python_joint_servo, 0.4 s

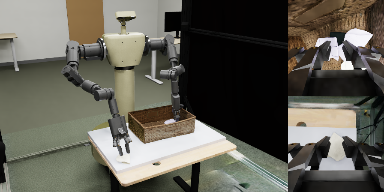R joints -27 75 40 -38 45 62 14, 698 -317 61, 43 4 -90, 5 -100 -3, 31. L joints -138 -106 145 -53 -28 103 -124, 481 179 61, -6 13 -99, 94 -32 -10, 30. Camera 1909 -836 874, -83 44 -34, 47 88 0
right.servo_j([-0.465, 1.315, 0.702, -0.668, 0.777, 1.089, 0.239])
right.gripper.move(0.031)
left.servo_j([-2.407, -1.849, 2.533, -0.931, -0.491, 1.790, -2.159])
left.gripper.move(0.030)

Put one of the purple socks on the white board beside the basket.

right.gripper.move(0.033)
left.servo_j([-2.392, -1.848, 2.540, -0.906, -0.486, 1.758, -2.144])
left.gripper.move(0.033)
